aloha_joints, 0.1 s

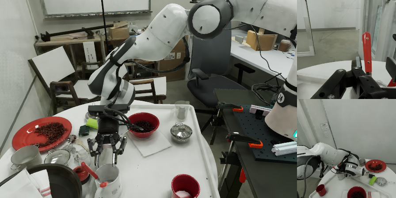R joints -14 76 11 -70 60 93 36, 607 192 161, -20 97 -14, 98 21 1, 41. Camera 434 572 638, 9 -85 -52, -99 -10 0
[-0.239, 1.326, 0.193, -1.223, 1.055, 1.618, 0.624, 0.49]

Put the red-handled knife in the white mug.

[-0.296, 1.175, 0.165, -1.327, 1.031, 1.532, 0.654, 0.98]
